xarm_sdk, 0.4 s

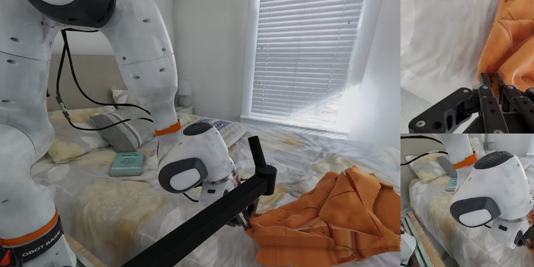R 388 -370 127, 32 -28 -90, 67 -61 43, 11. Camera -113 -538 585, 79 52 -32, 55 -84 0
arm.set_servo_cartesian([388.4, -369.8, 127.1, 154.6, -0.6, 47.8])
arm.set_gripper_position(101)

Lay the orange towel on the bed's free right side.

arm.set_servo_cartesian([385.2, -367.0, 118.0, 156.1, 0.0, 48.7])
arm.set_gripper_position(2)
